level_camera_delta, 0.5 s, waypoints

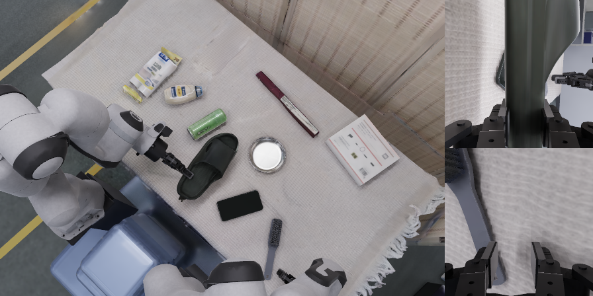R 205 1426 -87, -39 85 36, 71 53 -47, 28. L -127 1342 251, 74 42 -52, 33 -91 -27, 22. Camera 1460, 0 97 24, 100 0 0

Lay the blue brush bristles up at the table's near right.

R497486506498506499499 L497500499499499501478
